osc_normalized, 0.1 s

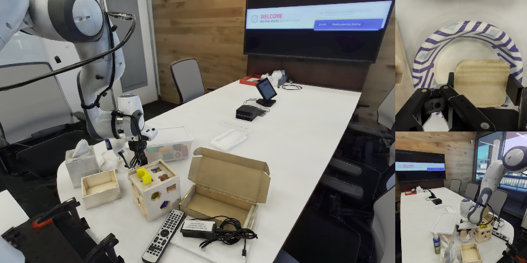R 539 204 53, 3 1 -100, 40 92 3, 66. Camera 75 -490 636, 69 56 -45, 62 -78 -2

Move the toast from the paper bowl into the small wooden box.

[-0.127, 0.058, 0.026, 0.000, -0.003, 0.166, 0.42]
